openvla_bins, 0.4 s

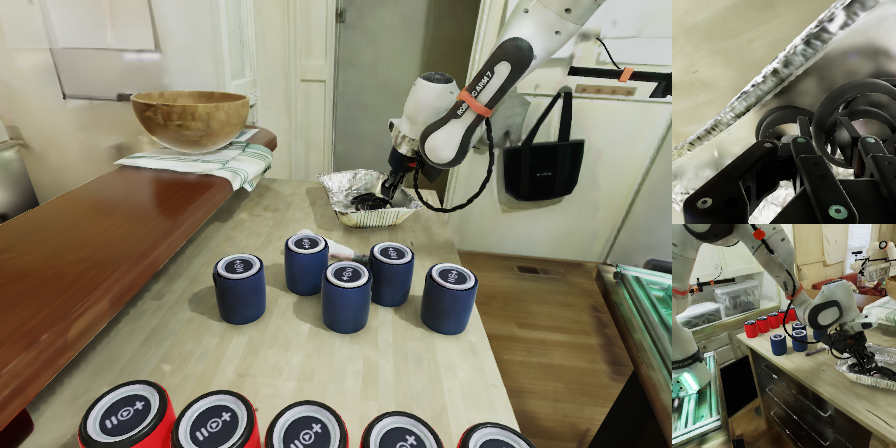R 144 -73 998, -19 68 71, -54 54 -65, 22. Camera 440, 4 -89 -45

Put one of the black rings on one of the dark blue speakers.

128 129 129 128 128 127 66
